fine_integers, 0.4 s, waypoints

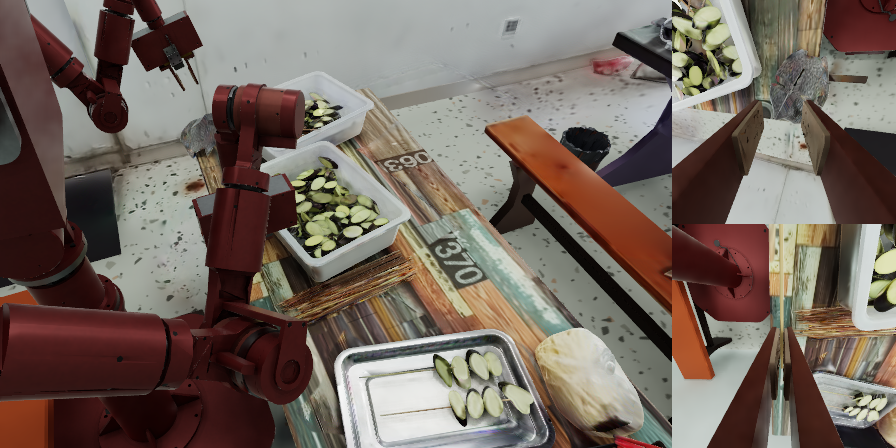R 284 -126 150, 0 1 -100, 100 3 0, 2. L 289 463 173, 25 -9 -96, -97 -3 -25, 28. Camera 207 -660 751, 27 65 -71, 92 -39 -1
28440,-12611,15020,-21825,-22520,-86,184,28897,46307,17282,-21411,21087,-3679,2775

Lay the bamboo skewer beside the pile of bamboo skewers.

29877,-12617,15382,-24650,-18162,-539,0,28906,46309,17282,-21407,21098,-3660,2793
